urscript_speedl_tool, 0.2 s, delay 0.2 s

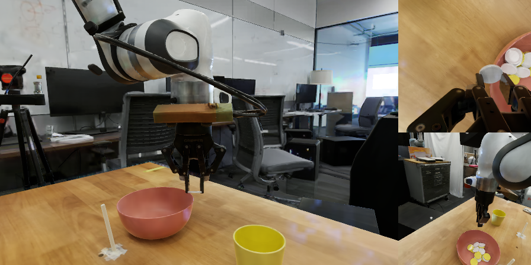R -12 189 509, 1 100 -2, -100 1 8, 28. Camera 296, 0 14 99, 100 2 0

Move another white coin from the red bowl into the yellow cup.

speedl(in_tool([0.147, -0.212, -0.014, 0.01, 0.01, 0.82]), a=5)
rq_move(255)
